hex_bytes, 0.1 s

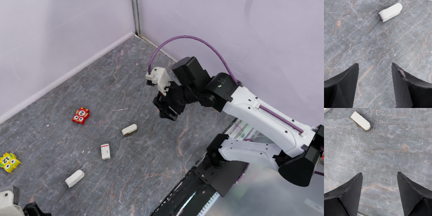R 13 617 354, -66 71 24, 35 1 94, 54. L -324 624 17, -17 71 68, 96 -4 28, 50. Camera 805, 1 87 50, 100 -1 0

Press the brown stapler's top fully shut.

8008008008008008005987F27DA7E78167FD7E665D
